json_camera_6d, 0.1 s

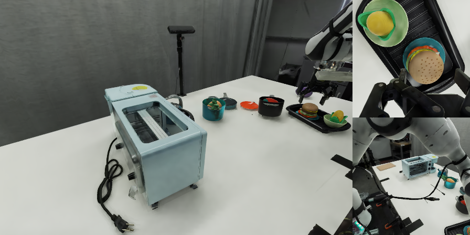R 658 -70 848, 1 86 51, -97 -12 22, 83. Camera 458, -2 -86 -50
{"arm": {"position": [0.658, -0.070, 0.848], "rotation": [-0.249, 0.496, -0.832, -0.968, -0.123, 0.217], "gripper": 0.083}}

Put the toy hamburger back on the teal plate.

{"arm": {"position": [0.659, -0.100, 0.815], "rotation": [-0.242, 0.490, -0.837, -0.970, -0.099, 0.223], "gripper": 0.083}}
